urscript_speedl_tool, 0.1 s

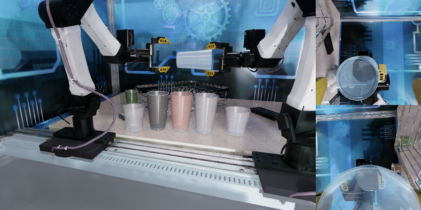R 202 38 830, -74 4 67, 1 100 -4, 81. L 41 21 872, 97 0 25, 0 -100 0, 93. Camera 294, 0 27 96, 100 0 0

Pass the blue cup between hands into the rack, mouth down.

speedl(in_tool([0.005, 0.002, -0.002, 0.00, 0.00, 0.00]), a=5) # right
rq_move(147) # right
speedl(in_tool([0.000, 0.000, 0.000, 0.00, 0.00, 0.00]), a=5) # left
rq_move(0) # left
